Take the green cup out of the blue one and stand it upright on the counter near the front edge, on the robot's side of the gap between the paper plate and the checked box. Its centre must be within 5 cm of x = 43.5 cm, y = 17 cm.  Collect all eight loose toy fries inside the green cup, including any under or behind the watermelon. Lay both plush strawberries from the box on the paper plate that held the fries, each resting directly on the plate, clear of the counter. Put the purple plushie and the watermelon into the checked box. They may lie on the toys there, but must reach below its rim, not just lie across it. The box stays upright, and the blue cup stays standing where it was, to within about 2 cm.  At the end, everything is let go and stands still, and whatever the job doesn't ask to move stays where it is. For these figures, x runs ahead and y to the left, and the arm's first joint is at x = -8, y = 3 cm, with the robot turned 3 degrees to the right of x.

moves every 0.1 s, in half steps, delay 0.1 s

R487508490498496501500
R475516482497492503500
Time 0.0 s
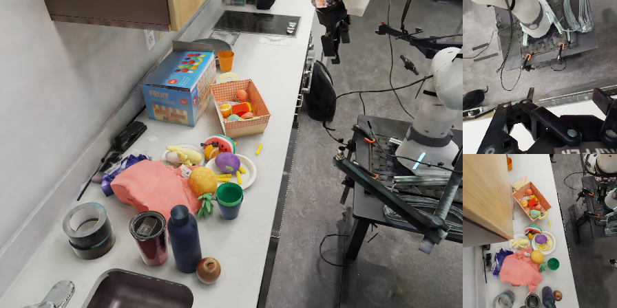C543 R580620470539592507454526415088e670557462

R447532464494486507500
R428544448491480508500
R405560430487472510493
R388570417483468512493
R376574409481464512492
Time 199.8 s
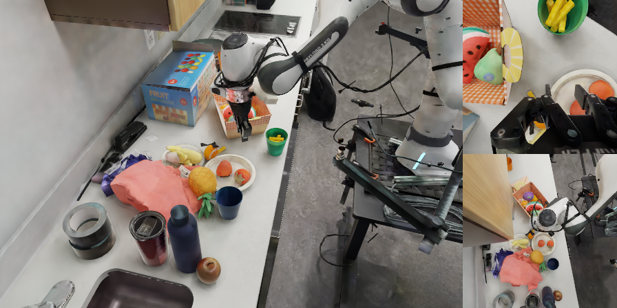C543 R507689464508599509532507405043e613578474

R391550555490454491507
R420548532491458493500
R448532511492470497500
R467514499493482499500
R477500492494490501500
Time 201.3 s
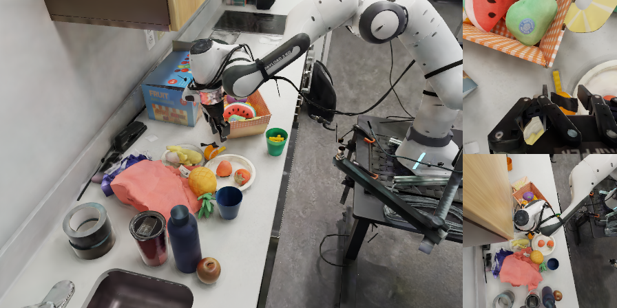C543 R489698474511599507556500417051e597598479

hold
hold
hold
R503512501496496506480
R506524504493492509480
R509548505493492509483
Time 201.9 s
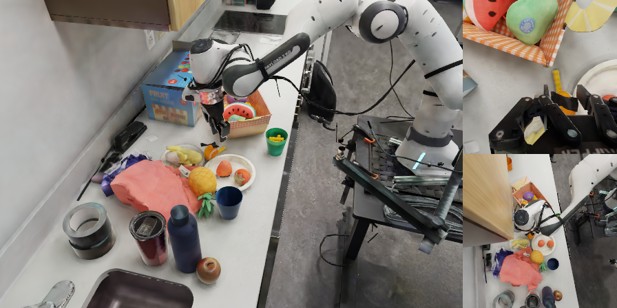C543 R489698474510599506557499418043e597598480

R516566506496496506492
R517564504
R513558501
R509538501
R505520502
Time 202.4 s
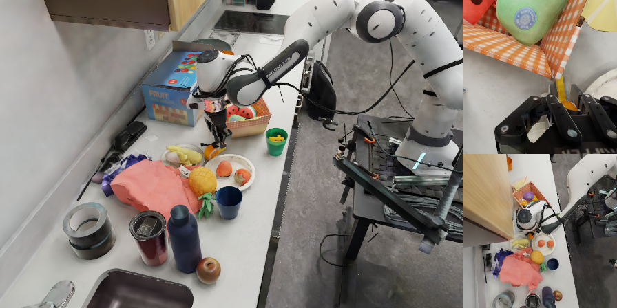C543 R490708474508600503559498419030e597599482

R504508505
R502502506
R502502506
R502502506
R505510507
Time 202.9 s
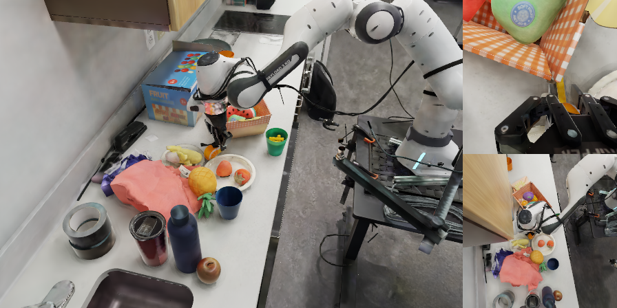C543 R490710474507600503559498419030e597599482

R507516506
R509520505
R506522504
R503516503
R501510502
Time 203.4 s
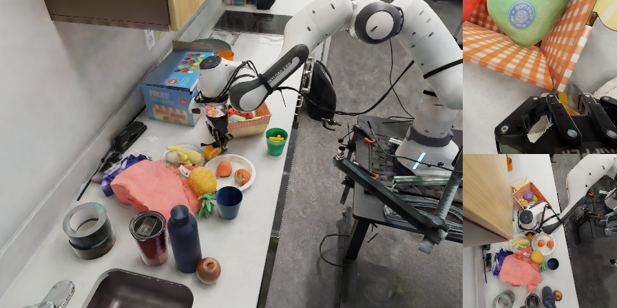C543 R491713475506600504559499420030e597600482

R498506501500502500470
R498504501500502500470
R498504501500502500472
R497504499500502500482
R497504499500502500489
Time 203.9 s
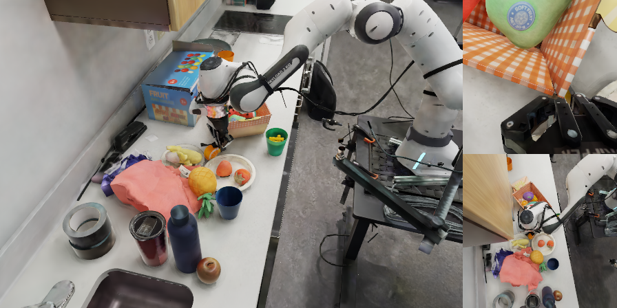C543 R491714475506600504559499420011e597600482

R497504499500500500489
R497502499500500500489
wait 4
R502498499
R506492499
R506492499
R506492499
R506492499
R506494499
R506494499
R506494499
R506494499
R506494499
R506494499
R506494499
R504494500
R503494501
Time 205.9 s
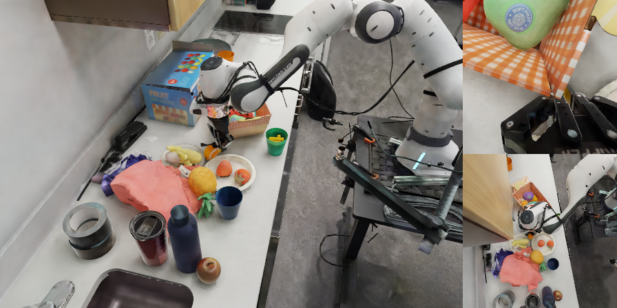C543 R492713475506600504559499419011e597599482

R501496502
hold
hold
hold
hold
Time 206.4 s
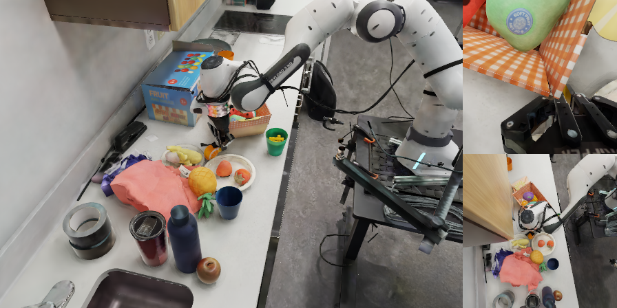C543 R492713475506600504559499419011e598598482

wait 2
R511490495504500500490
R523480492510500502490
R532466488516500502490
R539456485520500502490
R544436477518500501490
R548424469513500501490
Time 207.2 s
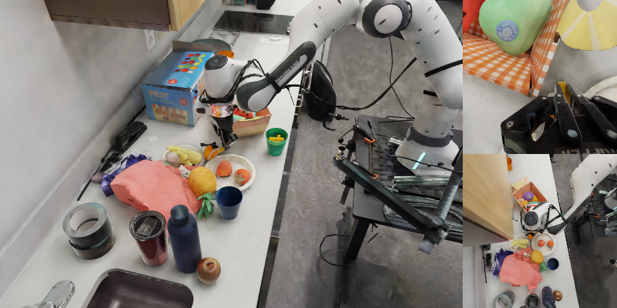C543 R496709472506600508558503419011e601593480

R575406466506516498490
R602392465501534493490
R642394472494562485490
R670398481488582481490
R681426501484594478490
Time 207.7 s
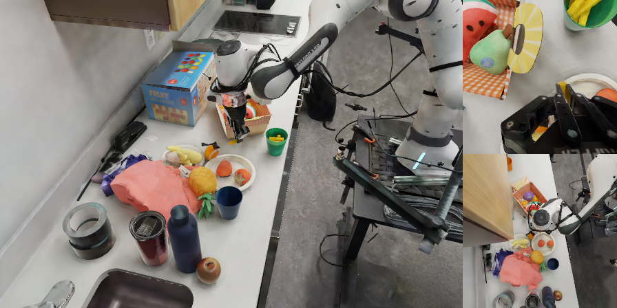C543 R509693465510599506541502409011e612579476

R684450517483598477490
R657482526487586480490
R629502527488574483490
R581516517493550488490
R542522506495530493490
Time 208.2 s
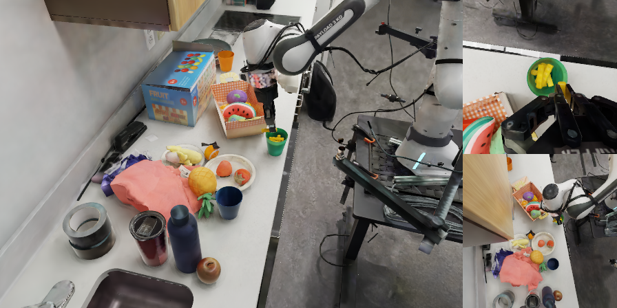C543 R537687469521597487485490402011e629566476

R518520497499514498490
R509516492500506500490
R502506490
R497498493
R492494492
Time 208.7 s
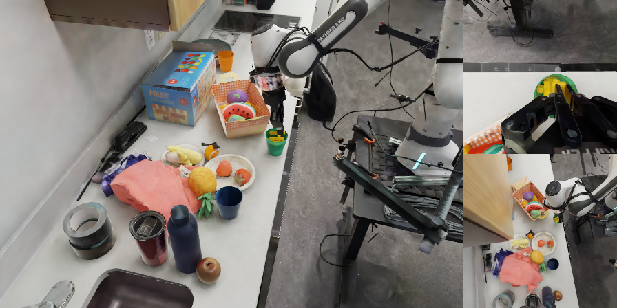C543 R543691470522596484476490404011e631565477

R492492492
R492492492
R492492492
R492504492
R495518493
R495530493
R498538494
